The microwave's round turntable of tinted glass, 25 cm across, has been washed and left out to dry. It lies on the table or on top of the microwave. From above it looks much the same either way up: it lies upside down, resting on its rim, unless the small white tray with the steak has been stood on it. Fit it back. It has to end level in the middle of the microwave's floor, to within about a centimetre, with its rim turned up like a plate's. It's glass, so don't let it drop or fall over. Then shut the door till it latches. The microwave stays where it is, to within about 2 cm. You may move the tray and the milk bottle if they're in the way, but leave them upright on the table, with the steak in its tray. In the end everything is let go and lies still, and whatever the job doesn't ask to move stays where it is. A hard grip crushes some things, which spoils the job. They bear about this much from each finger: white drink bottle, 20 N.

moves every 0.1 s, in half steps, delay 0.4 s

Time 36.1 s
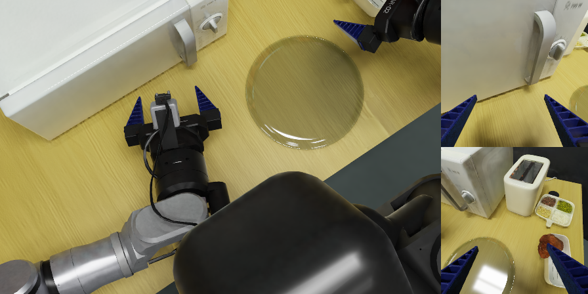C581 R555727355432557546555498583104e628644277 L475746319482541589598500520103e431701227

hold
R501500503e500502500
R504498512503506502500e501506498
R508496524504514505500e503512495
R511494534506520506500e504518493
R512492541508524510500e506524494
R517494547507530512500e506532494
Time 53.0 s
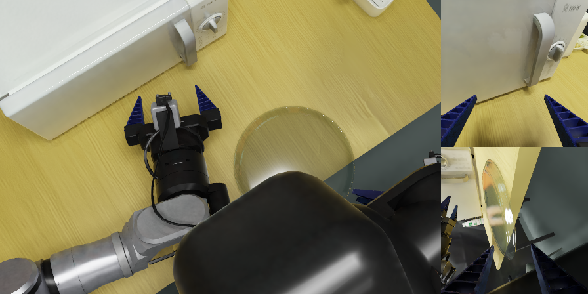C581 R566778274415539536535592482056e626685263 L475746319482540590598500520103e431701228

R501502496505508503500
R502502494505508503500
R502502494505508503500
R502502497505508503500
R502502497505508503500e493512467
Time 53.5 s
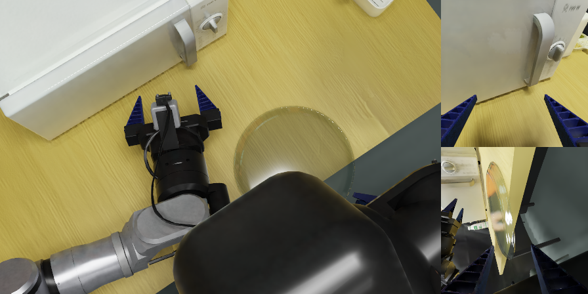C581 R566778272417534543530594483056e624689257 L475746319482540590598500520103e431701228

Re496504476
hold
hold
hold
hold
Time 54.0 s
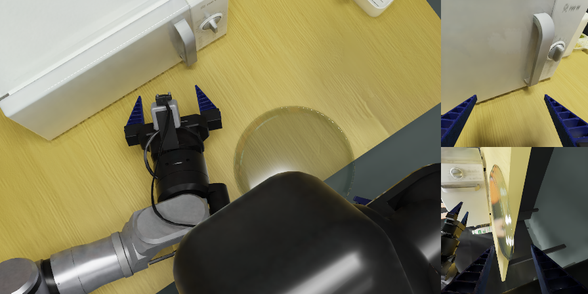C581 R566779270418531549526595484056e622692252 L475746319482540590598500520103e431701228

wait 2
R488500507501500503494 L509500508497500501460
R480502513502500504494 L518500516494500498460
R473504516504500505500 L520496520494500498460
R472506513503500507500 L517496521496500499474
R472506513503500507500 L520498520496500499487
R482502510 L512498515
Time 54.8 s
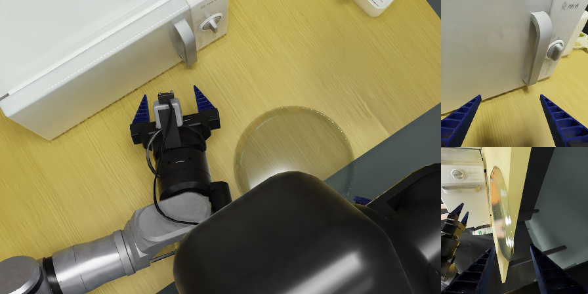C581 R565779272418529549525596485051e622693251 L478746320483543589598500519071e433700229

R483502508502500504500 L509498515497498501500
R478504512504500505500e489514488 L510500521496498499500
R471504515503500507500e486518489 L515498524496500499500
R477504516502502504500 L512498525
R478504512502500504500 L514498523496500499500
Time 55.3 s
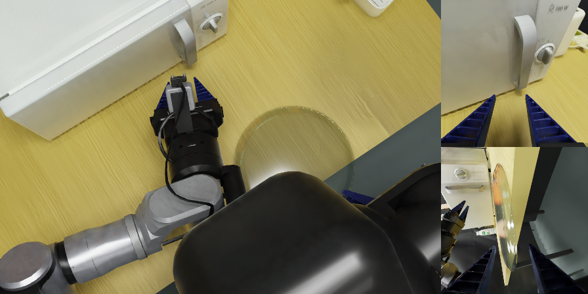C581 R559780275417524550521597488051e619698251 L482746325483546587598500520047e438700235

R482504510 L511498517
R490502505 L504496517
R497500501 L498502518
L497500519
L499500516
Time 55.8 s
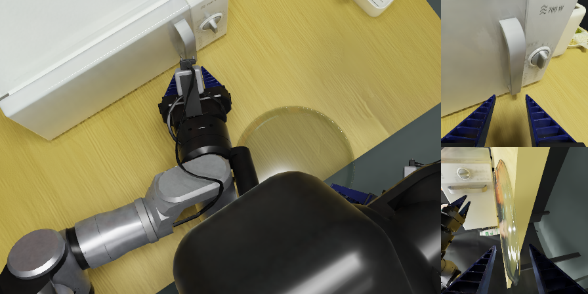C581 R554780278416520551517598490051e616700250 L485746330483549585598500520047e441699239

Re496504488 L500500514
Re496504488 L498502513
L498500513e500486512
L498500511e500486512
L499500509
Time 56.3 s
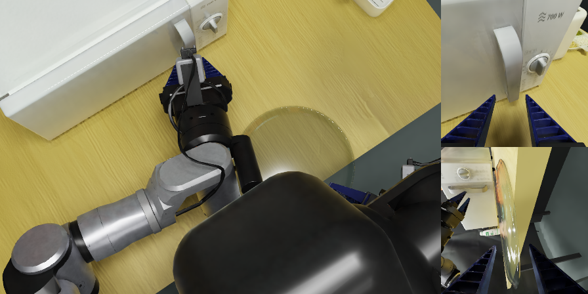C581 R554780278416520550517598490051e616701250 L485746334483549585598501520047e443698241

L500502507
L502502508
L500502507498500499500
L500500507
L499498509
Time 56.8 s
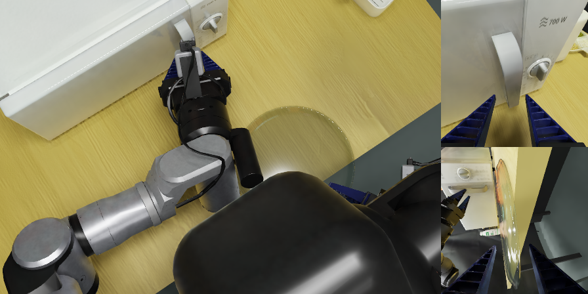C581 R554780278416520551517598490051e616701249 L485746337483549585598501520047e443696242

Re495504490 L500500507
Re496504488 L499500509
L500500507
L500500507
L500500507e501486510
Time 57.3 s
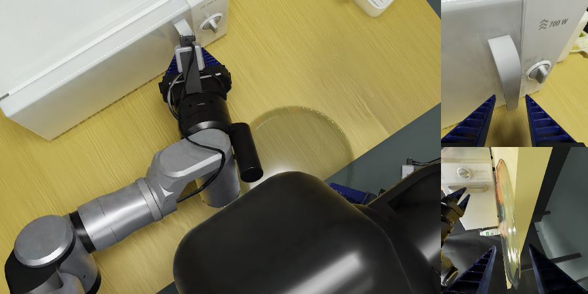C581 R554780278416520550517598490051e616701249 L485746339483550585598500520047e444695243

L500500507e500486512
L499500504
hold
hold
hold
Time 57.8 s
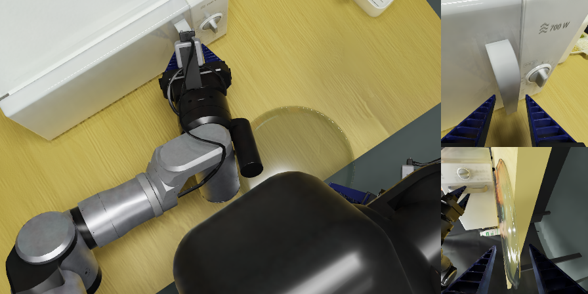C581 R554780278416520551517598490051e616701248 L485746340483549585598500520047e445694244

R498502499502500501460 L500500500498500499460
R498500499502500501460 L500500500498500499460
R499500502500500500464 L499498502500500500467
R502504501498500499480 L499498502500500500478
R503504499500500500481 L500500500500500500478
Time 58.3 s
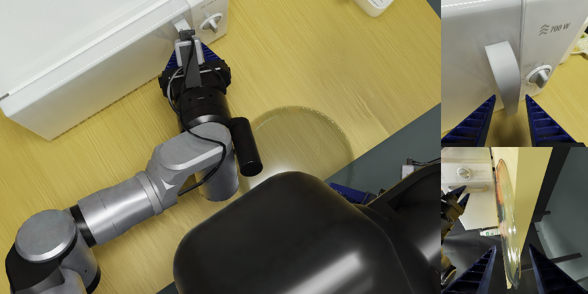C581 R554781278416519551517598490037e616701248 L485746340483550585598500520033e445693245

R503504499501500498481 L500498500500500500478
R503504499 L497500501
L497500501
hold
hold
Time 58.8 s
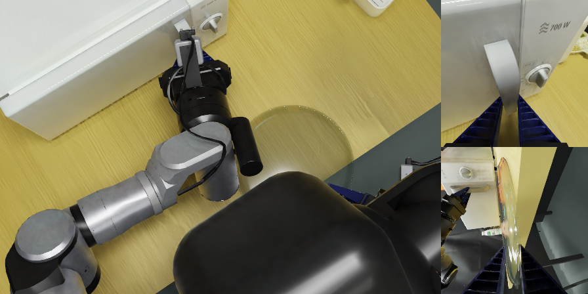C581 R553780279416518551516598491020e616701248 L485746340483550585598500520023e444693245

hold
R500490500 L505500489500504500490
R499478502 L510500478500508500490
R496468502 L511500472500510500490
R492464505 L511500472500510500490
R490460505 L510498473502510501490
R488460507 L510498473502510501490
R488458507501500506483 L510500473500510500490
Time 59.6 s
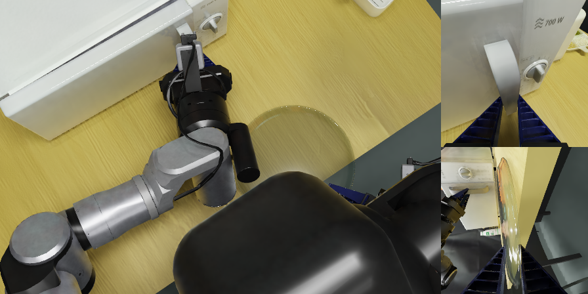C581 R554778278416521551518598490020e618698248 L487746337487551585599500515023e442693243

R490460505501500506484 L509500475500508500490
R491462506501498503485 L507500474500510500490
R490462508501496503487 L507500474502510501490
R490460508499496504487 L507500471502510501490
R488460507499496504488 L507500471500510500490
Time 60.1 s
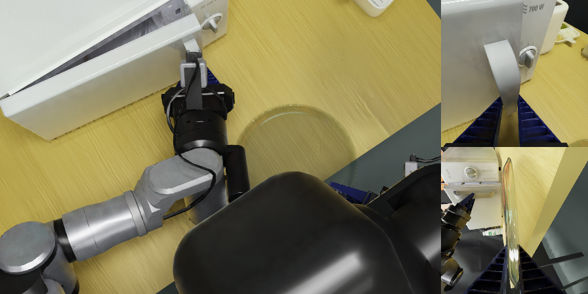C581 R553771279416520551518598490014e623691248 L489747330495551586600500506023e437693240

R487458506499496504490 L507500471500510500490
R488456507499496504490 L506498473500510500490
R490462505501496506490 L505498477500508500490
R487464508497486505491 L504500476502508501490
R487462513492478505491 L506500473502508501490
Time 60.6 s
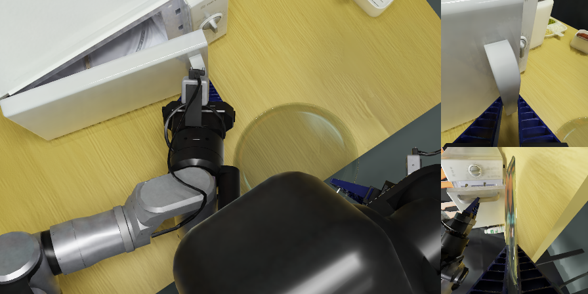C581 R552764280415522547519597488011e627683252 L491747323503550586600500496023e432693236

R485462512492476505491 L505500474500508500490
R483464511490474505492 L503500473500510500490
R483464511488470504492 L504498472500510500490
R486470510493476503493 L501498479500506500490
R486468507492476505493 L501500479500506500490
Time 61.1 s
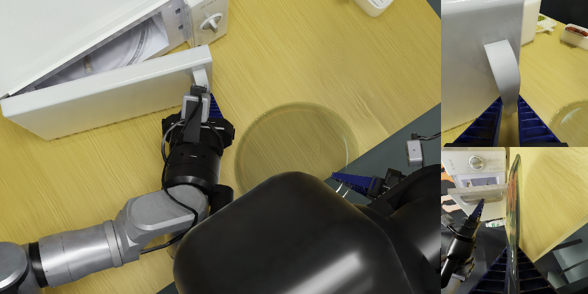C581 R551757282409525532521596484009e629675263 L493747316510550586599500488023e427691233

R484466506487470506493 L502500475502510501490
R486470510492476505493 L500498481502506501490
R486466510494476506493 L500500481500506500490
R484460506487470506493 L500500474500508500490
R483464511493478507493 L500498481500506500490
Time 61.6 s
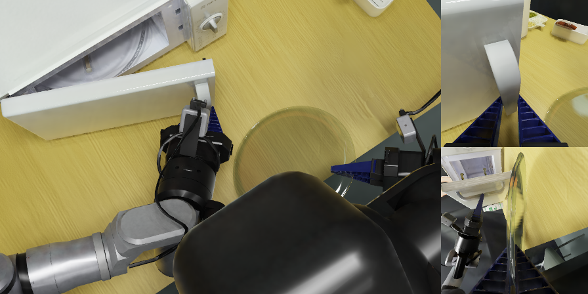C581 R550753284405529509526594479008e628669275 L493747310516550585598500481023e424690229

R483464511495482504493 L500498481500506500490
R487460506491478496493 L499500476500508500490
R485456509493476496493 L499500473502510501490
R481456507494478494493 L499500473502510501490
R484456506497480491493 L499500473500510500490
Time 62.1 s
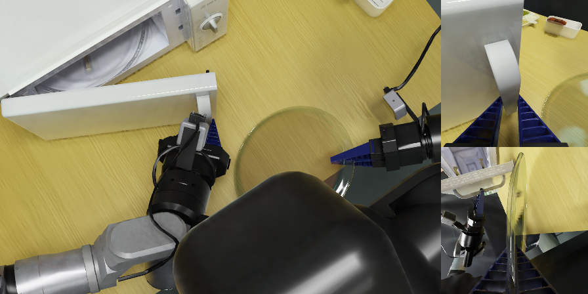C581 R550749287406533487535591477008e624663287 L493747305522551583597500474023e419688225

R485456505498480489493 L499500473500508500490
R484456502499482487493 L497500472500508500490
R483456504500484486493 L497498472500510500490
R484458502500484486493 L496500473500510500490
R483458501501486484493 L496500473500508500490
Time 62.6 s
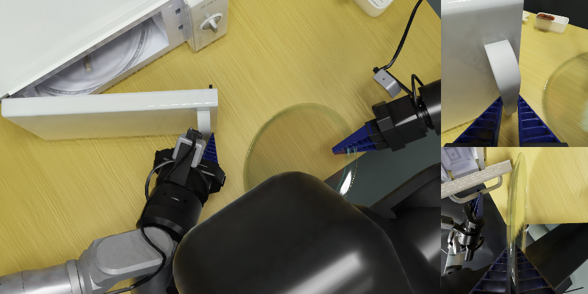C581 R549744291415544472550584481008e620652294 L493747298529550581594501467023e416686220

R484458499503490481493 L494498472502508501490
R485462497502490482493 L496498473502508501490
R486462496501494479493 L495500475500508500490
R487462498503500478493 L493500474500510500490
R489466495500500481493 L495498478500508500490e489496469
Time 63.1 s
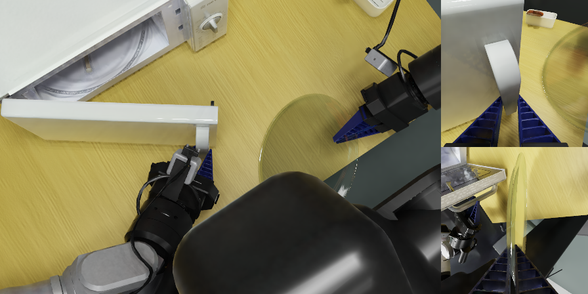C581 R549737295428562467568572488008e614636297 L492747291536551579591501458023e412683215

R490470493497504479493 L494498480500506500490e490498467
R492470497499510473493 L494498477500508500490
R494472494497516472493 L492498476500508500490
R495476490493520474493 L492500476500508500490
R496482488492522476493 L492500476500508500490
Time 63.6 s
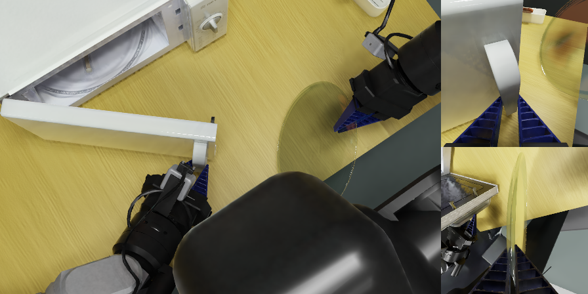C581 R548731299445579473584553486008e603618296 L491747284542551575587501451023e408679207

R499484487492524476493 L490498475500508500490
R498488484490526479493 L490498475500508500490
R500492486489526483493 L491498477500508500490
R498494484492514490493 L494498487e497498475
R496494483491514492493 L496498488500504500490e499500476
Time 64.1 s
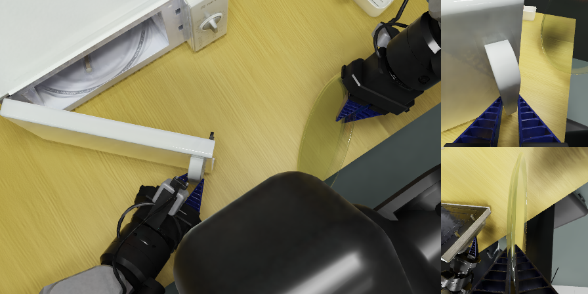C581 R549727301461590481588530465008e590605293 L489747277548551571582501443023e406676200

R496494483489520491493 L494498487501506498490
R498496484489518491493 L494498487
R498498484490516493493 L493498488500504500490
R495498485490518493493 L494498487500504500490
R496498483490516493493 L495498490500504500490
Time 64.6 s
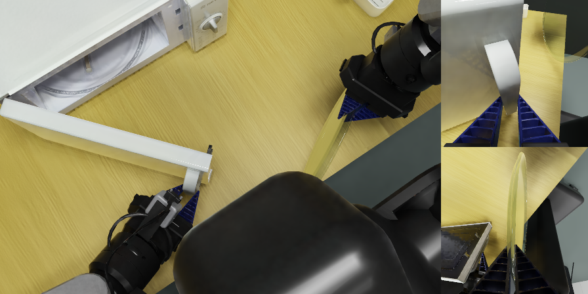C581 R550726301468593484583519448008e583601292 L487748273552551568579501439023e405674195

R496496483492512495493 L495498492500504500490
R495496485492512497493 L495498492
R495498485492512497493 L495498492501504498490
R496498483492512497493 L497498493
R495498482491510499493 L496498495500502500490
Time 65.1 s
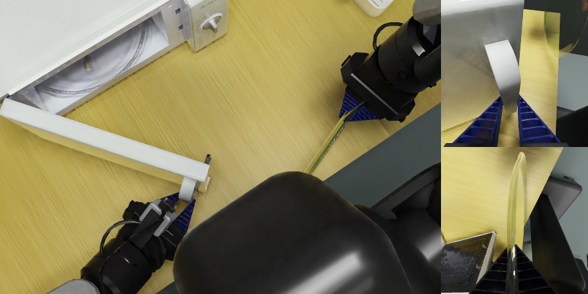C581 R550727301473595484574510434008e577599292 L486748270555551566577501436023e405672190

R494498484491508499493 L497498493
R495496485494508498493 L497498493500502500490
R494496487496506499493 L498498496
R493496486493506500493 L498498499500502500490
R494496484493508500493 L498498496
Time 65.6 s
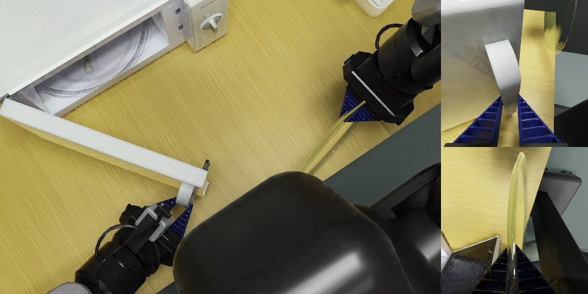C581 R551727301474595484567506426008e575599292 L485748268557551565575501434023e404671188

R494496484493508500493 L498498496500502500490
R494498487493508500493 L496498495503504499490
R494498484493508500493 L497498493
R494496484493508500493 L498498496
R494496487493510500493 L498498496500502500490
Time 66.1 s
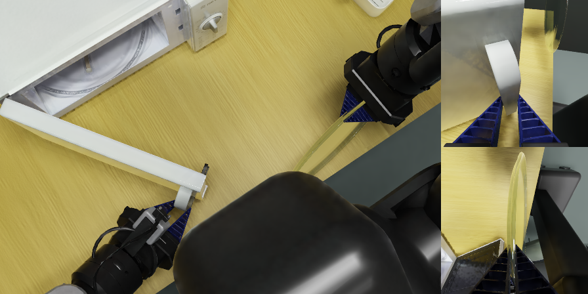C581 R551727302475596485561503421008e574599293 L484748267558551564574501433023e404670187

R494498484493506500493 L498498496
R494496484494502501493
R491496485
R491496485
R493496486
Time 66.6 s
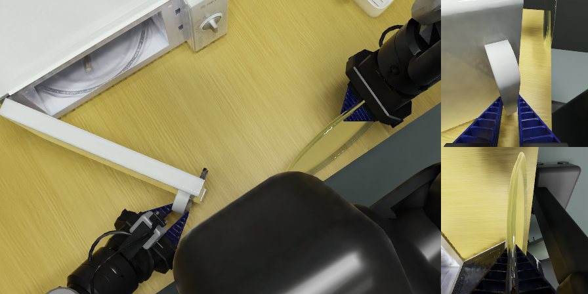C581 R551728302475596484555500416008e573599293 L483748265559551563572501431023e405670185

R493496486495498504493
R493496488
R497498493
R498498496
hold
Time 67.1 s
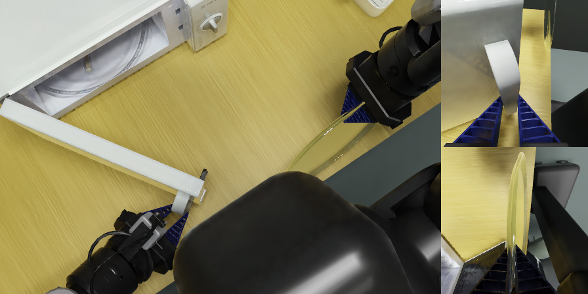C581 R551727301475595483554499416008e573599293 L483748265559551563572502431023e405670184

hold
hold
R500502500495516497493 L495498492500504500490
R500506500490530493493 L490498482500508500490
R503508499488536492493 L488500478500510500490
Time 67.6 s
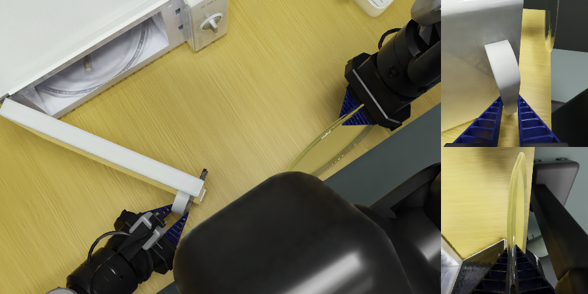C581 R550727300474595482553499415008e572599293 L483748265559551562572501430023e405669183

R503506499490536493493 L487500480500510500490
R503506499489536495493 L487498480500508500490
R504508498488538497493 L485498479500508500490
R503508499487538498493 L485498479500510500490
R503508499487538498493 L487500480500510500490
R503508499487536501493e523510508 L486500481500510500490
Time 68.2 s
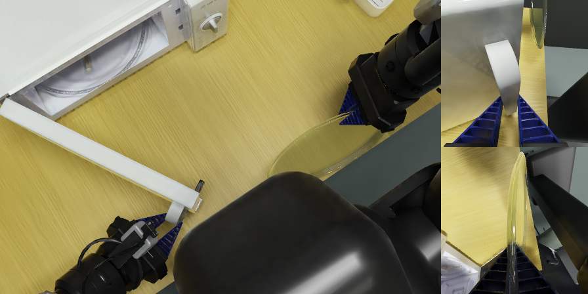C581 R550729300472594481523488403008e572600295 L480748259564551557566501425023e405668178

R503508499489536502493e526512507 L484498480500510500490
R500508500488538504493 L484498480500508500490
R501508498486538503493 L484498480501508498490
R501508496485536505493 L484498480499508497490
R499508494486536507493 L484500480498510499490
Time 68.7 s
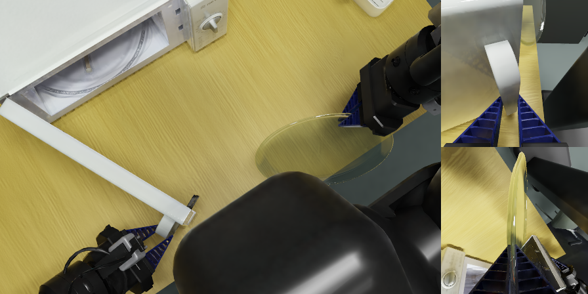C581 R550730300465592482490477403008e576603297 L475748253568552551559502419023e406666173

R498508496486536507493 L484498480498510499490
R496508495485536509493e516520515 L483498482500508500490
R493508496485536512493e520524518 L483498482501508498490
R496510495485534512493 L483498482499510497490
R493510496487534513493 L483500482498510499490
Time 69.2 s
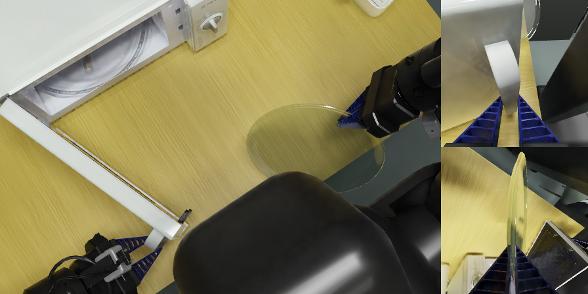C581 R550732300456588484464465413008e582607299 L471748249572552546553502415023e407664171

R489508498487534513493 L481500481498508499490
R485508497486534515493 L481498481500508500490
R481508497485534519493 L481498481500510500490
R479508496487532520493 L480498482499510497490
R477508499489532521493e552550498 L480500482499510497490
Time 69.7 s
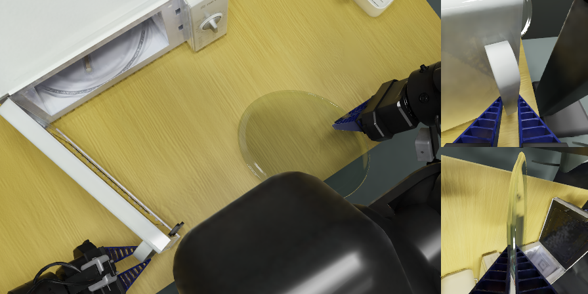C581 R548735300442581490444451433008e591614302 L467748244576552540546502411023e407663171

R474508500491528521493 L480500482499508497490
R472510499494526520493 L480498482498510499490
R478506500496520517493 L484498487498508499490
R478506497496518514493 L493500493
R476508501498518513493
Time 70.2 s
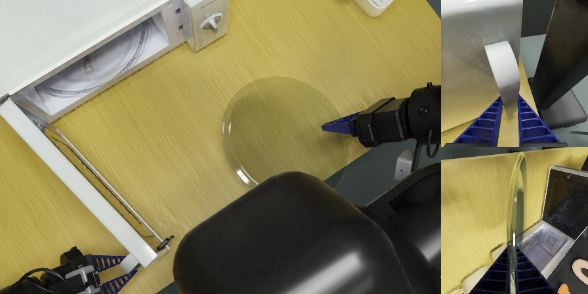C581 R542737299427568500438434457008e604625300 L461748240579552533538502407023e407662171

R471508498497518515493
R481504497498512511493
R481504497498510511493
R476506501500514512493
R471508500500516512493
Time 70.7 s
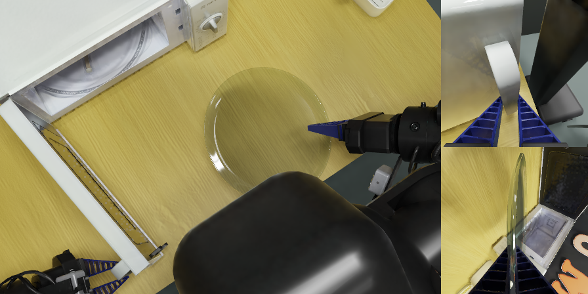C581 R536739299420558513441425469008e616638296 L459748238580552530534502406023e406662171

R474506500500514512493
R473504501500512512493
R472508503500512512493
R470508502500510512493
R472508503500510512493
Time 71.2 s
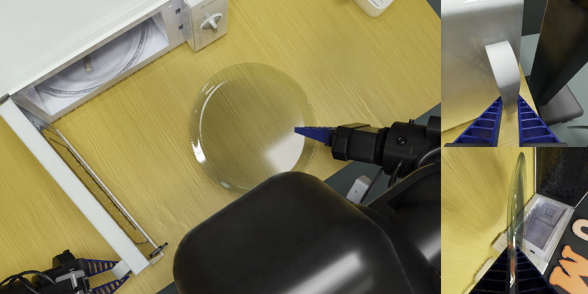C581 R530742299417550523445419477008e623653288 L459748238580552530535501406023e406662171

R472508503501510510493
R480504501500508507493
R479502503498504506493
R473504504499504509493
R469506504499504509493
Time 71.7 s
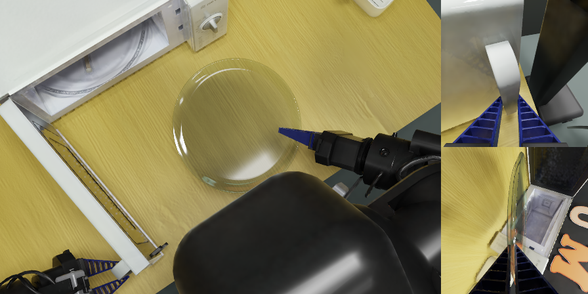C581 R524744300415543530451415482008e626665282 L459748238580552530535501406023e406662171

R470506502499502509493
R471506505499502509493
R469506504499502509493
R469506504499504509493
R475502503499502509493
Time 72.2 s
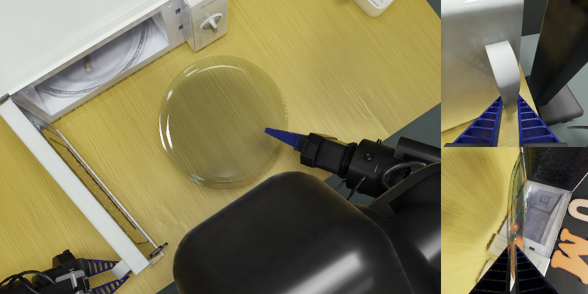C581 R518746300414538533455412485008e626675277 L459748238580552530535501406023e406662171

R475502503500502507493
R473506504498502506493
R471506505497502508493
R471506505498502506493
R469504504498502506493
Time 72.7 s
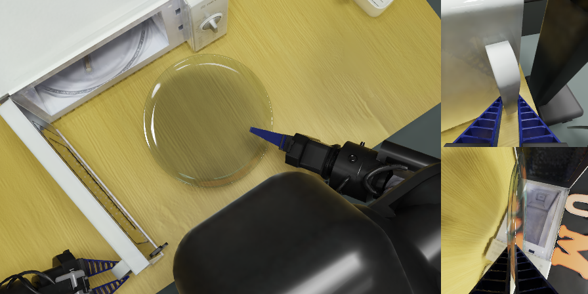C581 R511748301412532535462408488008e623685274 L459748238580552530535501406023e406662171

R469504504497502508493
R471504505497500508493
R473504504498500506493
R475502505498502503493
R476502504
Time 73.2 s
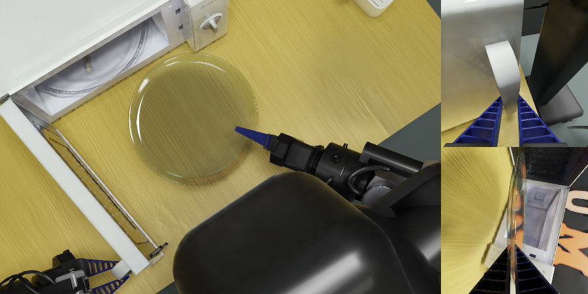C581 R504751302411529536466406491008e620692273 L459748238580552530535501406023e406662171

R478500505499502504493
R480500506
R482500505498502503493
R483500504
R485498505499500504493
